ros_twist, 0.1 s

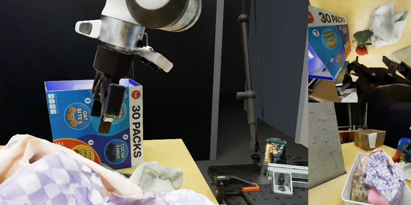R 618 -123 178, 26 -3 -96, -30 95 -11, 88. Camera 538 471 357, -6 -97 -22, -100 6 0

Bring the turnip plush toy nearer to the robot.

twist: {linear: {x: 0.042, y: -0.027, z: -0.034}, angular: {x: -0.02, y: 0.03, z: 0.00}}
gripper: {position: 0.088}
